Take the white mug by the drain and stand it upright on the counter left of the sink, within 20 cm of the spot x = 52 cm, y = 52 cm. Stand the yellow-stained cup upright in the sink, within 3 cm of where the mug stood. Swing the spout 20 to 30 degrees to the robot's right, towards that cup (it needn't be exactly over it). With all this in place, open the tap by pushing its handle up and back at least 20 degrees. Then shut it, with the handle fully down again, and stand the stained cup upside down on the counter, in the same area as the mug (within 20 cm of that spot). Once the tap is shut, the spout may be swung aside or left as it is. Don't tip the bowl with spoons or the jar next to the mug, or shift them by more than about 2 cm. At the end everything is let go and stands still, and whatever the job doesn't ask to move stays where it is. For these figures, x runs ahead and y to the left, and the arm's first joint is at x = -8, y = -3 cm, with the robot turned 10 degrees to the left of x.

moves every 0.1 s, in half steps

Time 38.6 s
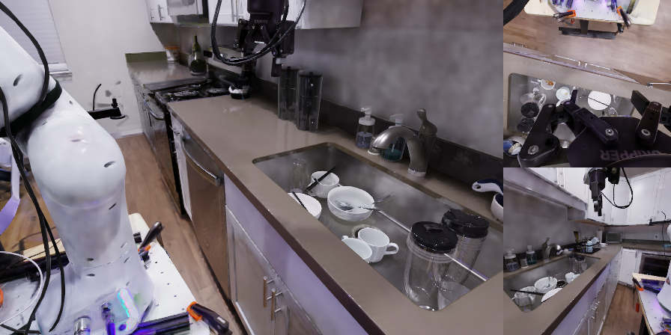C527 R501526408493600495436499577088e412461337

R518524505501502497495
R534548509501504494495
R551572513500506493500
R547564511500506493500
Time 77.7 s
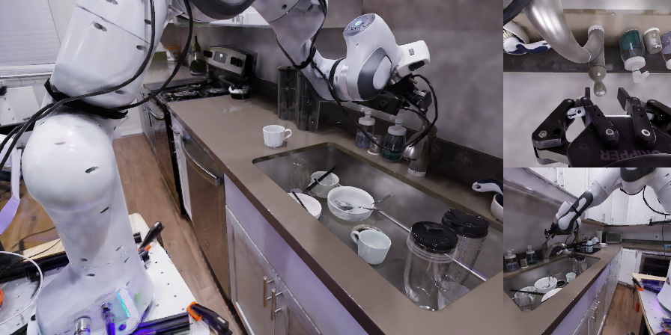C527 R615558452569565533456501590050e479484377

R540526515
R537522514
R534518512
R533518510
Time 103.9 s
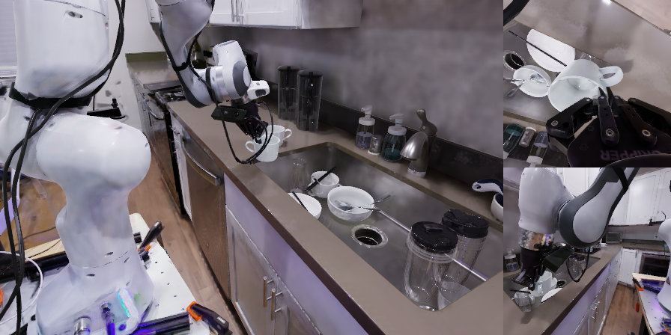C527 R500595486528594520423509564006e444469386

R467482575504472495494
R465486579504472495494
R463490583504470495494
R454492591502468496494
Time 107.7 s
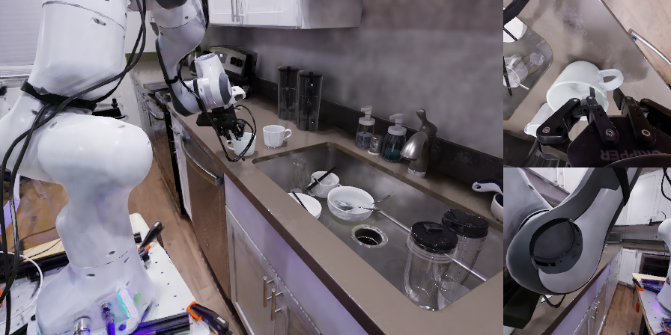C527 R479605511522593529408510537036e444479401

R473396465497534495500
R466404453493546493500
R462436448497550488500
R464466447504550483500
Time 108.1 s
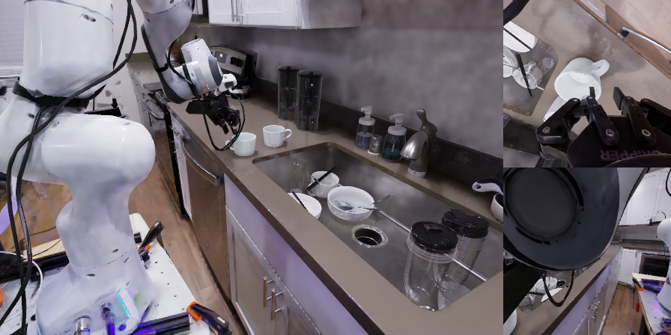C527 R475594509532592524417514554036e437474396

R471486450515544479500
R477492453524538475500
R482488460532532472500
R483482466539526473500
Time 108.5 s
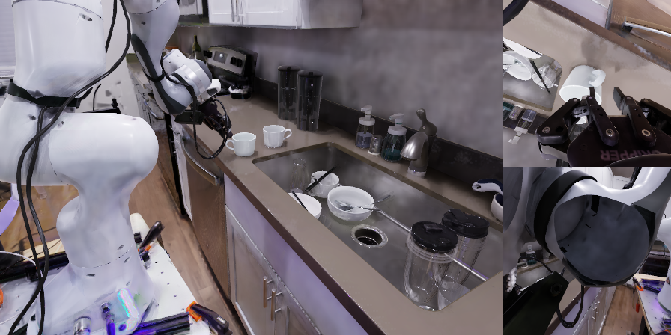C527 R472596506549583527430519568036e431473396

R482478471542520473500
R483476473545518474500
R485476476547516473505
R491474478545516469505
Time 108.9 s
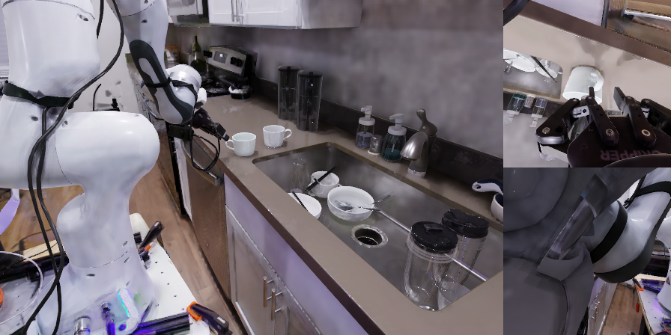C527 R470597503562568539436515575040e425473396

R493472481546516468500
R493472485548514467500
R496474490537512476500
R500474496524508485500
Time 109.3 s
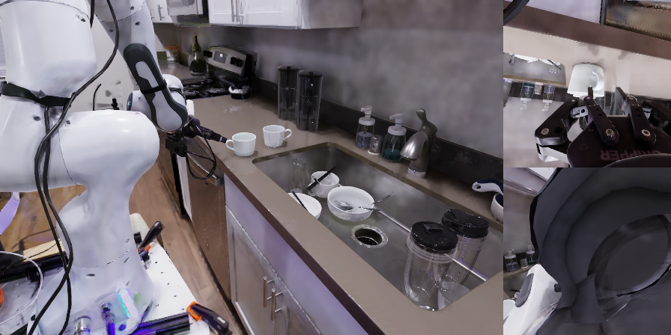C527 R468597501572551547441510580042e420474396

R504472500515506493500
R507468500511506495500
R509466499510506496500
R507468500510504496500
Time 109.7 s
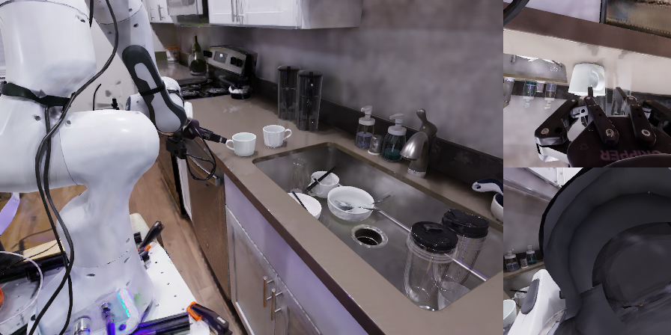C527 R469596501574548547442509581042e419474397

R503470501508502497500
R497476499
R495484496
R496494493
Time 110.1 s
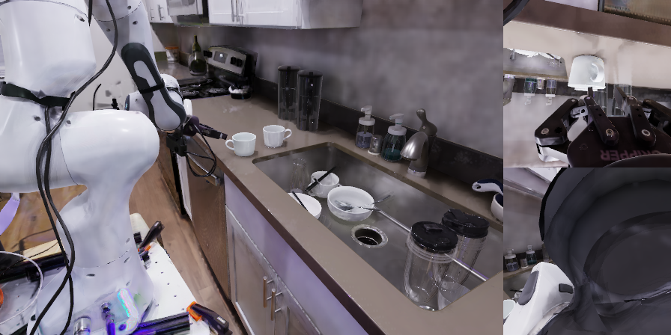C527 R469593502575546548443506582042e419473396

R497500492
R500504493
R501504497
hold
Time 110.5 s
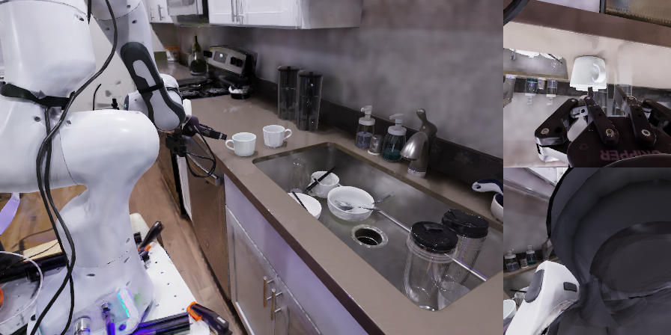C527 R469593500575546548443507582042e420473395

hold
hold
R499510503506512491500
R502520503512522481500
R500534504516530473500
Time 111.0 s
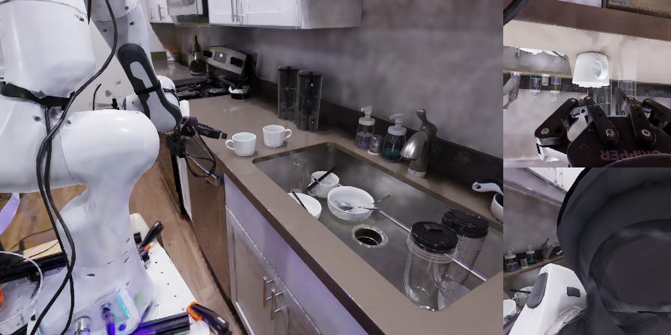C527 R469592500579540546448506585042e418474397

R495548508518534469500
R496556517520536468500
R502560522519536467500
R514562526518534469500
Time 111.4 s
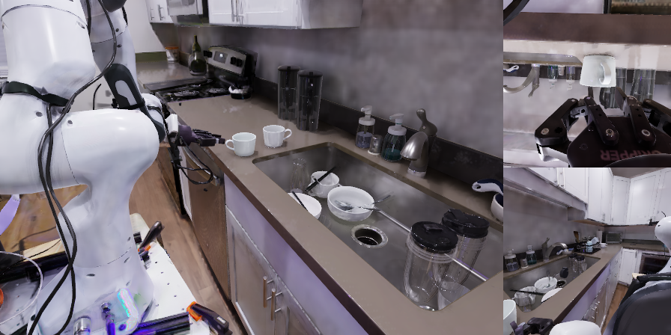C527 R469596498591522534464504593042e409484406

R523560528516532473500
R525554529514526477500
R527544528509518485500
R522536524506512491500
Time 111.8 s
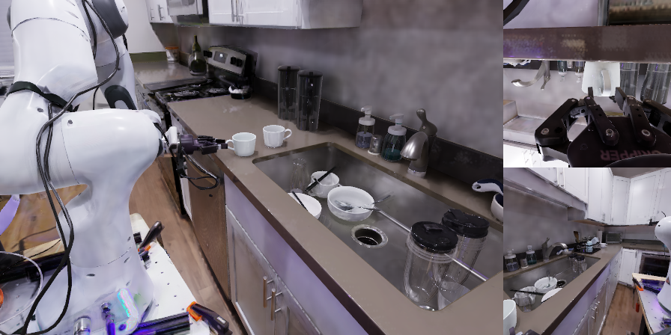C527 R471601500596510526474501597042e404496414

R523530518502510496500
R526524514502508499500
R522520512502506499500
R522518512501506502500
